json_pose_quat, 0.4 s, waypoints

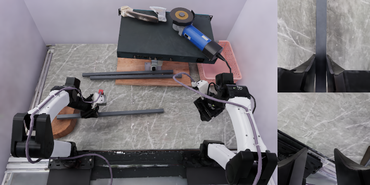R 166 -303 149, 26 20 -95, 59 -81 -1, 49. L 209 203 75, 7 -67 -74, -99 -14 4, 18. Camera -210 21 958, 52 -2 -85, -2 -100 2
{"right": {"position": [0.166, -0.303, 0.149], "rotation": [0.054, -0.938, -0.305, -0.156], "gripper": 0.049}, "left": {"position": [0.209, 0.203, 0.075], "rotation": [0.249, 0.710, -0.605, 0.260], "gripper": 0.018}}

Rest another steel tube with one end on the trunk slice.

{"right": {"rotation": [0.057, -0.937, -0.307, -0.158], "gripper": 0.048}, "left": {"position": [0.209, 0.202, 0.073], "rotation": [0.250, 0.709, -0.607, 0.258], "gripper": 0.036}}
